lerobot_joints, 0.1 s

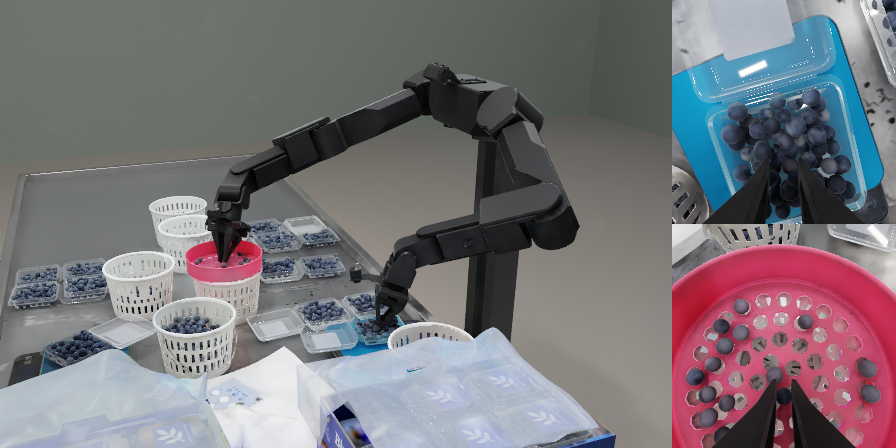R joints -72 -4 75 -6 -60 42 37, 674 -8 148, 30 46 -84, 80 -60 -4, 11. L joints 39 -63 -71 102 69 17 -49, 385 321 84, 29 -12 -95, -39 -92 0, 21. Camera 997 1681 858, -33 -88 -34, -94 35 0
{"right_j1.pos": -72.4, "right_j2.pos": -4.3, "right_j3.pos": 74.7, "right_j4.pos": -5.9, "right_j5.pos": -60.1, "right_j6.pos": 41.9, "right_j7.pos": 37.4, "right_grip.pos": 11, "left_j1.pos": 39.0, "left_j2.pos": -63.2, "left_j3.pos": -71.1, "left_j4.pos": 102.4, "left_j5.pos": 68.7, "left_j6.pos": 16.8, "left_j7.pos": -49.4, "left_grip.pos": 21}

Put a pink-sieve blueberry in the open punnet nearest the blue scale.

{"right_j1.pos": -72.8, "right_j2.pos": -4.9, "right_j3.pos": 77.6, "right_j4.pos": -4.7, "right_j5.pos": -60.2, "right_j6.pos": 43.1, "right_j7.pos": 36.7, "right_grip.pos": 11, "left_j1.pos": 39.0, "left_j2.pos": -63.2, "left_j3.pos": -71.1, "left_j4.pos": 102.4, "left_j5.pos": 68.7, "left_j6.pos": 16.8, "left_j7.pos": -49.4, "left_grip.pos": 22}
